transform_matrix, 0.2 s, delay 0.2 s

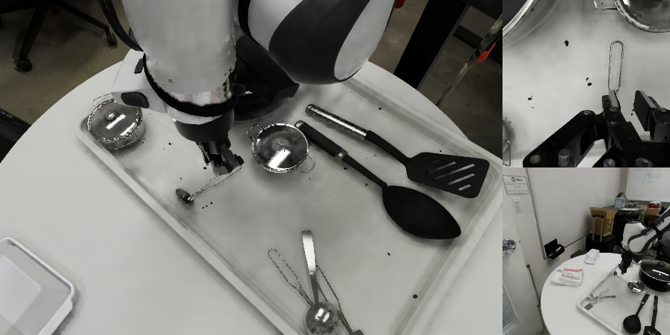R 690 -60 73, 0 0 -100, 8 100 0, 23. Camera 809 165 536, -30 -34 -89, -74 67 -1
matrix: -0.996 0.085 -0.003 0.690 0.085 0.996 -0.001 -0.060 0.002 -0.002 -1.000 0.073; gripper: 0.023

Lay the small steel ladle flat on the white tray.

matrix: -0.997 0.076 -0.002 0.690 0.076 0.997 -0.001 -0.061 0.002 -0.001 -1.000 0.022; gripper: 0.032
